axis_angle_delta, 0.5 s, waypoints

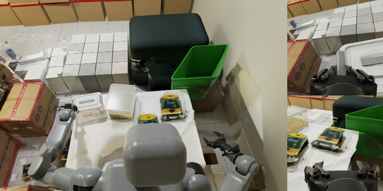R 301 -447 217, 76 31 -57, 39 -92 2, 89. L 639 560 140, 71 27 -65, 14 -96 -25, 22. Camera -81 -16 1346, 54 -1 -84, -5 -100 -2

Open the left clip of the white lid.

left position: -0.4 -0.6 0.0; rotation: 0.99 0.04 -0.17 2.6; gripper: 0.8
